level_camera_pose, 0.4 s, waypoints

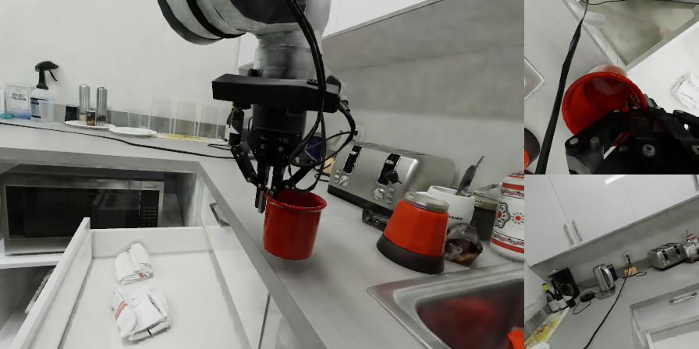R 28 133 373, 2 100 0, -96 2 27, 9. Camera 222, 4 23 97, 99 -16 0
R507533343502600500404502527009

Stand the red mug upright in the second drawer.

R481531370500600500400500505000
